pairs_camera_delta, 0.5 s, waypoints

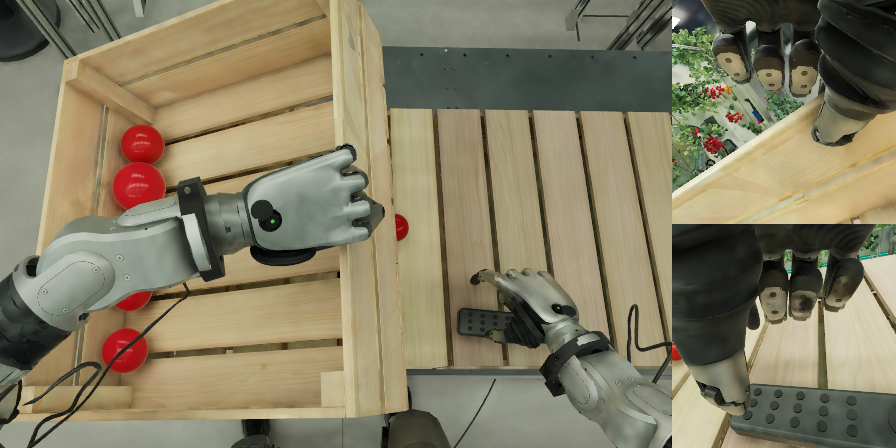R 190 109 653, -33 36 88, 18 93 -31, 57, tips -12 -70 137, -13 -146 138, 3 -89 86, 15 -87 85, 32 -94 83. L 12 -19 460, 37 -16 92, 91 -13 -39, 7, tips 2 89 130, 0 111 132, 9 87 86, 22 90 85, 38 96 78. Camera 986, 3 -30 -95

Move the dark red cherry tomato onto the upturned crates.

R: position x=-120 y=-30 z=+1 rotation rx=+0.0 ry=-8.1 rz=-14.9 grip=-2 thumb thumb_x=+0 thumb_y=+0 thumb_z=+0 index index_x=+0 index_y=+1 index_z=+0 middle middle_x=+0 middle_y=+0 middle_z=+0 | L: position x=+0 y=+0 z=+0 rotation rx=+0.0 ry=-0.1 rz=+0.0 grip=-7 thumb thumb_x=+0 thumb_y=+0 thumb_z=+0 index index_x=+0 index_y=+1 index_z=+0
